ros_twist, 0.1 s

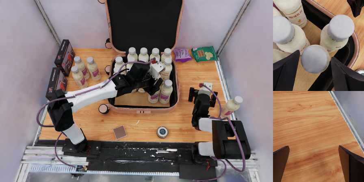R 339 -349 92, 92 -32 -24, -27 -94 20, 87. L 301 -63 222, 54 -66 -53, -78 -63 0, 57. Camera -189 -25 961, 51 6 -86, 10 -100 -2

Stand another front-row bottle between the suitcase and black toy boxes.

right_twist: {linear: {x: 0.000, y: 0.000, z: 0.000}, angular: {x: 0.00, y: 0.00, z: 0.00}}
right_gripper: {position: 0.087}
left_twist: {linear: {x: 0.004, y: 0.006, z: -0.003}, angular: {x: 0.00, y: 0.00, z: 0.00}}
left_gripper: {position: 0.057}
